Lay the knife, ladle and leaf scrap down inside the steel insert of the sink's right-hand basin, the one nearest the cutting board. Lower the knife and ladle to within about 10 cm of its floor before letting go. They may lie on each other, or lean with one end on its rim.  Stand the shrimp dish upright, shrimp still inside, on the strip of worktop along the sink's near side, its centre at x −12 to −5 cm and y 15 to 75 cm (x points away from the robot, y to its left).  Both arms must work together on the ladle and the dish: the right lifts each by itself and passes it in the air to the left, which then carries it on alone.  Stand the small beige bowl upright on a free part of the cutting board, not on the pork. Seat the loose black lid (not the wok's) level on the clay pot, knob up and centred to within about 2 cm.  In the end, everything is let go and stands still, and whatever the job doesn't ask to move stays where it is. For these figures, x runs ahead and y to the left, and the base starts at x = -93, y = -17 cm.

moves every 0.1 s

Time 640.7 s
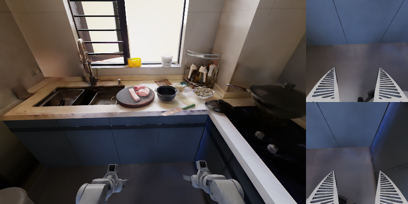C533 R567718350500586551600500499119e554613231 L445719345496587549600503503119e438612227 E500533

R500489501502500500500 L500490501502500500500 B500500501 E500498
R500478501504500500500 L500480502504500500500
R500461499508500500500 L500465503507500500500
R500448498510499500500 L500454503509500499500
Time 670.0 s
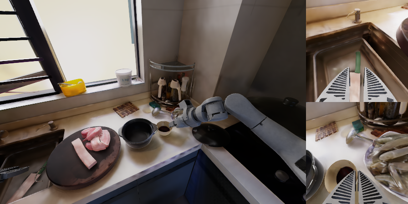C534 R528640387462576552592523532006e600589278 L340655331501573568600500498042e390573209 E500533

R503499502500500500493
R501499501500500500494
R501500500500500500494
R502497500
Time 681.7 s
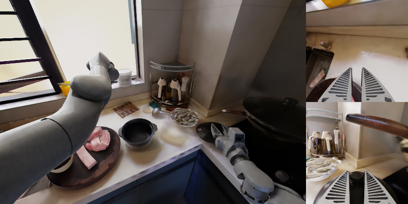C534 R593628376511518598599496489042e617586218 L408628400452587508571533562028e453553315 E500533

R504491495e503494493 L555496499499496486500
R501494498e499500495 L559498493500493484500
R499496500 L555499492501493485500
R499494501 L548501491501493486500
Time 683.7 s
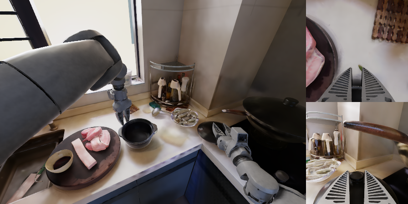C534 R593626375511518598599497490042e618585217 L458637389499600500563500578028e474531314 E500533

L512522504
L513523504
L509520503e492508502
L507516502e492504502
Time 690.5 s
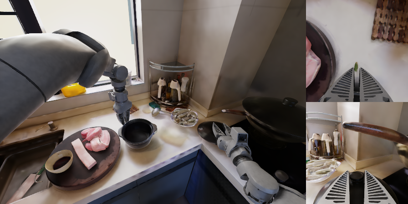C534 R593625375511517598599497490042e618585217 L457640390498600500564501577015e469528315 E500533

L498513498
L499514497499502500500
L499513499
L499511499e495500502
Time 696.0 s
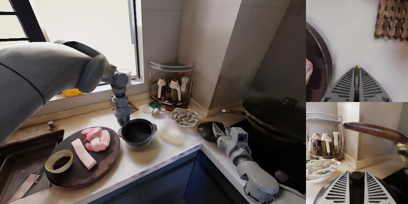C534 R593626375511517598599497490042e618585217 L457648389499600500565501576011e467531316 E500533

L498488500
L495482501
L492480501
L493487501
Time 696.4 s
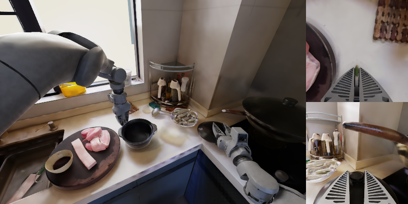C534 R593626375511517598599497490042e618585217 L456642390499600500565501576011e466526316 E500533

L495495500
L497499499
L498499500
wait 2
R498491498500502500490 L493498505501495497500
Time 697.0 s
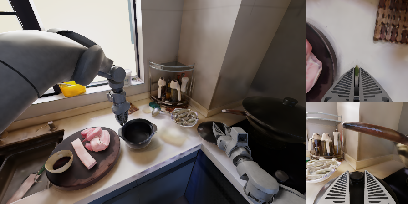C534 R593626375511517598599497490042e618585217 L455641389499600500565501576011e466526316 E500533

R495482496500504500490 L488498511502490493500
R485470493500506501490 L481496519503482488500
R478463490500507501490 L475496524504477484500
R460466492e473528497 L469497526504474483500
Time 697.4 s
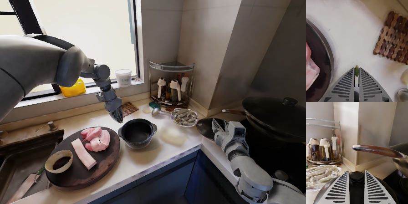C534 R587614371520518596598496481042e616587218 L448639397517598506542487590011e452528318 E500533

R447474494501499501490e463536496 L468497526504473482500
R442481495501496502490 L466497526504472482500
R441481498502495502490 L465498526504472482500
R441483500502494501490e460528502 L461498524504472483500
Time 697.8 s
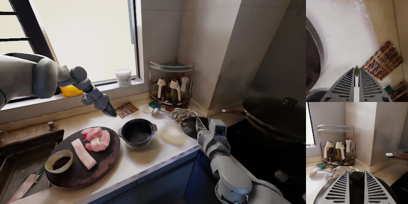C534 R563608369514518598599497487042e604598219 L436636409537590523501475597011e436534317 E500533

R441483502502493501490e453528499 L456498521504472484500
R438492500501492503490 L446498511503477489500e477510493
R438492502502492502490 L438500499502482495500e479508493
R440493505502491501490e463515505 L440503483500493504500e485495495
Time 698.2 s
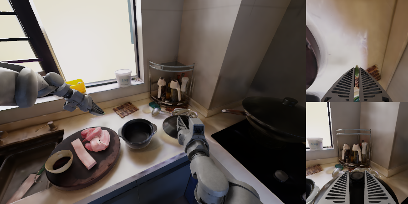C534 R538606369501516599600499499042e590606220 L413636411538585537471473592011e426537314 E500533

R441495507502490501490e461514503 L447501474499501509500
R438501504500490502490 L447499471499505512500
R438500504500490502490 L449500468498507514500
R439495506502490501490 L451500467498507515500
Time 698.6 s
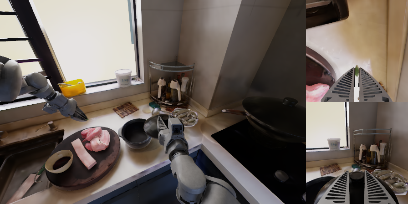C534 R512607370487516598599501513042e578610224 L390637397523592532483471594011e422532313 E500533

R439496506502490501490e472507513 L453499468498508514500
R439496506502490501490e470506513 L457501465497507512500e502496501
R438498504501490502490 L459505460496505512500e505499502
R447501505501491501490 L470510455495503509500
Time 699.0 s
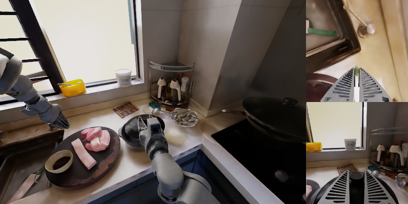C534 R488608371472515595596501528042e569612229 L370638381507596526496474596011e422529313 E500533

R456502505502493501490 L475512450494501506500
R475508504502496501490 L480514446494498504500
R491514502 L486517443494496502500
R499511501 L492519441493494500500
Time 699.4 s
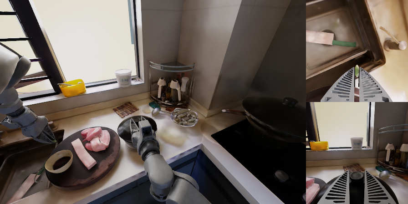C534 R480613372468513594595502532042e566613232 L361644359501598518494482598011e425528314 E500533

R498507500 L494519440493493499500
R497504499 L494519439493492499500
R497504499 L494520439493492499500
R498502499500500501521 L493520439493492499500
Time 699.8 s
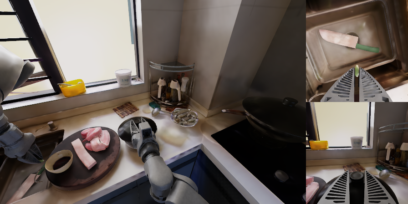C534 R479614372468513594595502532042e566613232 L358650337500600510485490598011e425530314 E500533

R498502498500499500521 L492519438492492499500
R498502498500499500519 L493525444493493499500
R498501499 L494531452495494499500
R501499490 L497540470497497499500
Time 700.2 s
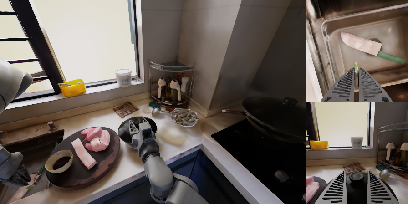C534 R479614372468512594595502532060e567612231 L355662314502600501475500597010e421538312 E500533

R504499482 L498545486
R513497471500500498500 L497539497
R522495464501500496500e523493468 L496532498
R541493482505500485481e536492483 L497526499
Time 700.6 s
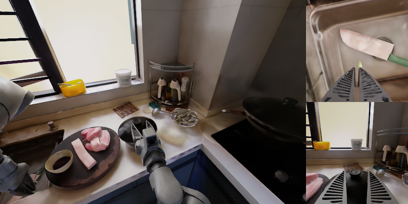C534 R487611362468511594595496532055e575611224 L355676313502600500475500597010e419547310 E500533

R557492503508500475481 L498522498
R563489514510500470477 L498513499499499501518
R563489517511500470487 L498505499499499501518
R564494518511500470485 L499501501500500500510
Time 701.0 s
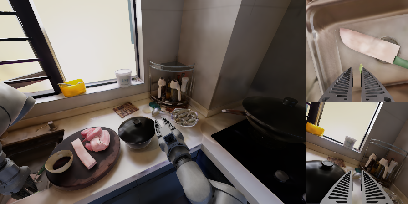C534 R512607367474509596585455528023e595604227 L355680312501600499474501597026e418550309 E500533

R565499517510500470492 L500501502
R565507517509500470493 L500493501
R564514516509501470500e540467502 L501484501
R563519515508501470500e532469500 L500469501
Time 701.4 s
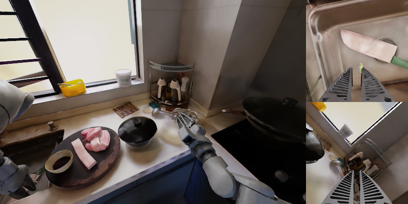C534 R539608375478505598559421517015e614592230 L354675311501600499474502597026e418547310 E500533

R563523514507502471500 L500459503
R563522516508502471500 L501454504
R564520518508502471500 L502452505
R560520525507499470500 L502463505
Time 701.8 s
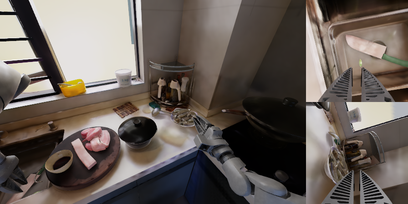C534 R561616380482503598527404508015e622583231 L354659311501600499474502597026e420537312 E500533

R557518533506498469500 L502473504
R549517545503496468500e502498522 L502486501e499480500
R541516554501494468500e497504528 L501496501e498483499
R530513557499494472500 L498499502
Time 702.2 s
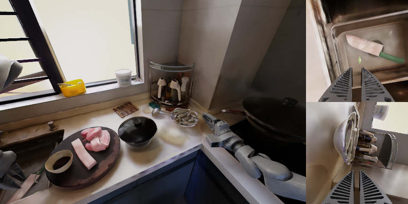C534 R581626398477510597476403504015e623581241 L355653312502600499474501597026e420529312 E500533

R521509557497493475500 L498499500
R512500545498495482500
R509496533500497489500
R502498517500498495500 Le499493499
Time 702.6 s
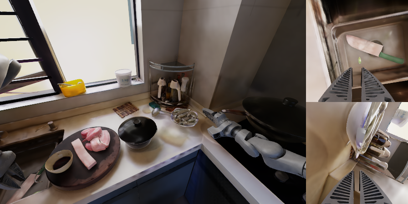C534 R586628413474519595454412505015e621582252 L355653312502600499474501597026e420529312 E500533

R501497507 Le499493499
L498499502
hold
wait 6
R493505500
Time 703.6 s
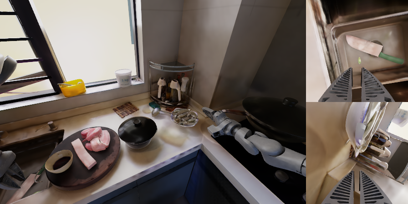C534 R586628414473519594453412504015e620582253 L354653312502600499474501597026e419527312 E500533

R487509501
R482510502500501500500
R481510502
R481508502
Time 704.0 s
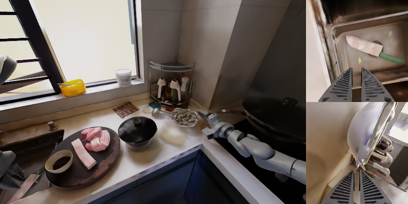C534 R580633414474520594452412505015e618585254 L354653312502600499474501597026e419527312 E500533

R484506502
R490504502
R493504502
R498502502500502501485
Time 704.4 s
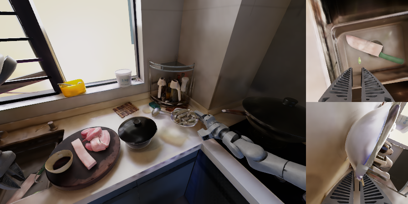C534 R574635414474520594453412505011e615588255 L354653312502600499474501597026e419527312 E500533

R500500501500502501485
R501500501500501500492
R501500501501500500492
R501500500501500500492
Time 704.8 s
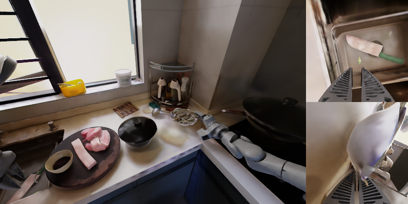C534 R574635415474519595453412505008e614589255 L354653312502600499474501597026e419527312 E500533

R501500497500503500492
R501499494500506500492
R500499488500510500492
R500499484500513501492
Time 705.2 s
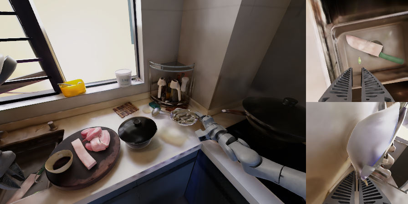C534 R574635412485520597453412511008e613591252 L354653312502600499474501597026e419527312 E500533

R498499479501516501492
R496499476501518501492
R494500477500517501492
R494500479500515502492
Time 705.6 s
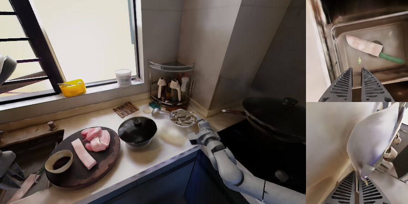C534 R573635403508519598456413521008e606598248 L354653312502600499474501597026e419527312 E500533

R495500485500511502492
R496500491501508501492
R498500497501504501514
R499499500500501501507
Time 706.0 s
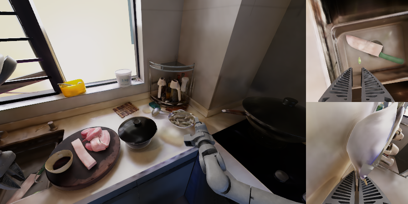C534 R572635399517519597460412524008e600602248 L354653312502600499474501597026e419527312 E500533

R501499501500500500506
hold
hold
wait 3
R506496497
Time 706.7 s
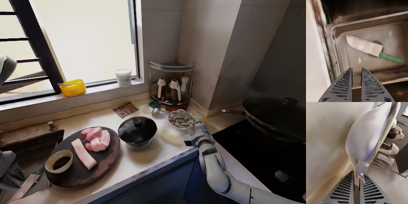C534 R573635399517519597460412524015e601601248 L354653312502600499474501597026e419527312 E500533

R511493494
R509496493498493501500
R506499493497487502500
R503499492496482502500
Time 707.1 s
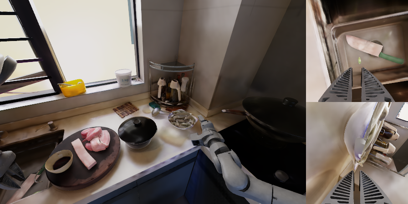C534 R576632398505521598460411521015e612593245 L354653312502600499474501597026e419527312 E500533

R502502490495479502500
R502502490495479501500
R502504490495481501500
R503503493496487500500e515477496
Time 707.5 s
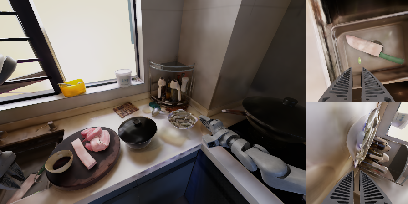C534 R576630396478526594458410515015e625577242 L354653312502600499474501597026e419527312 E500533

R504503495498492499500e506489496
R500511492498495500500
R500507496
R500503498
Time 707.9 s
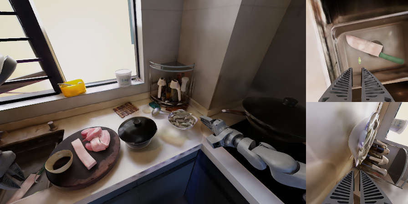C534 R577631395473527592457411514015e627575241 L354653312502600499474501597026e419527312 E500533

R499503498
R499502498
R499502499
R499502499
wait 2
R494504503
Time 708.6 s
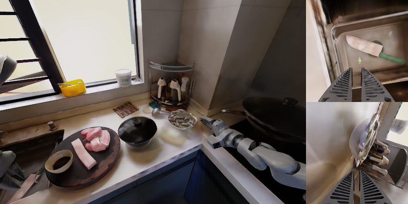C534 R577632395472527592457411514015e626575241 L354653312502600499474501597026e419527312 E500533

R488507506
R484508508
R484507509
R487505508
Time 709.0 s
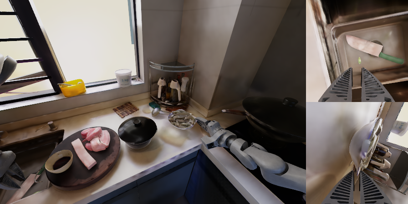C534 R572635397472528592457411514015e623580242 L354653312502600499474501597026e419527312 E500533

R491503507
R496501504500500500484
R499500502499500500484e496506499
R499500501500500500492e497505498
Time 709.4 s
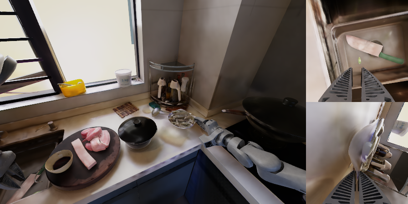C534 R570636399472528592458411515008e621583243 L354653312502600499474501597026e419527312 E500533

R498502499500500500492
R499499500500500499492
R500495501
R500492501
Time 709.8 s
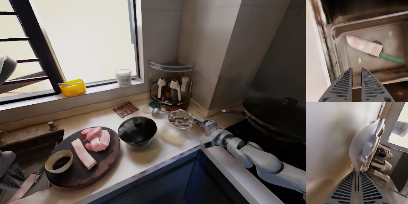C534 R569636398472529592457411515008e621583243 L354653312502600499474501597026e419527312 E500533

R500484501
R500476501
R500477501
R501483501
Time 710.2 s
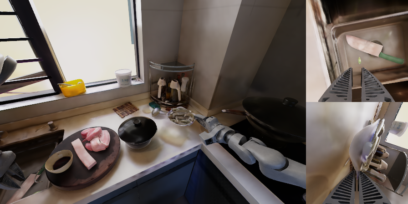C534 R568629398472529592457411515008e624580243 L354653312502600499474501597026e419527312 E500533

R502490502e499501497
R502494502e498504497
R498501498
R498501499
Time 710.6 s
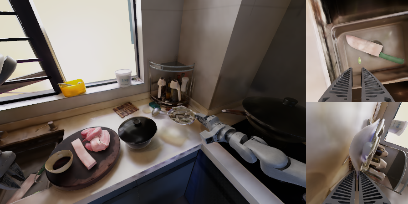C534 R569628398473529592457411515008e623580242 L354653312502600499474501597026e419527312 E500533

R499498501
R499497501
R500497501
R500497501
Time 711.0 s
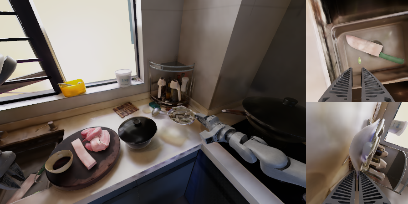C534 R569628398473529592457411515008e623580242 L354653312502600499474501597026e419527312 E500533

hold
hold
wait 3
R495495497500499500492 L507494498501494498500
R489490495500497500492 L513488495501489496500
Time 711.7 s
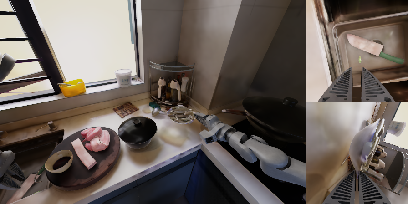C534 R567626398471528592457411514008e624579242 L356651311504600500470501595026e419524311 E500533

R482482491500495500492 L522478491501480492495
R476479487500494501492 L529471490501474489495
R470474483500492501492e506489495 L534468490502471487495
R467472482499491500492e506489495 L537468491502470486500
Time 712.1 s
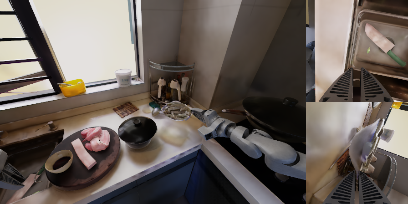C534 R559615394465526590456410509008e626575241 L367642307517599503442507581021e416512308 E500533

R465478478498490500492 L540469491501470485495
R464479477498490500492 L542470492500470485495
R464475479499489500492 L544472494499471484500e498464481
R462476478499487500492e501497499 L545474495499471484500
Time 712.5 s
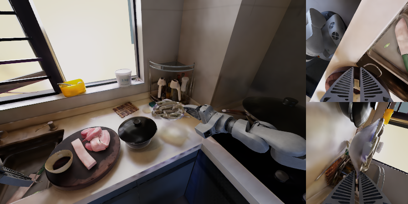C534 R543602386450527582455411503008e630568242 L386629303536592515415526546016e414495299 E500533

R462478478500486500492e497506499 L541478495499474485500
R461487474498486500492 L538481496499478486500
R460488474498484500492 L540480496498476485500e494469471
R459480477500483500492e493514512 L545477496497473484500e494465465
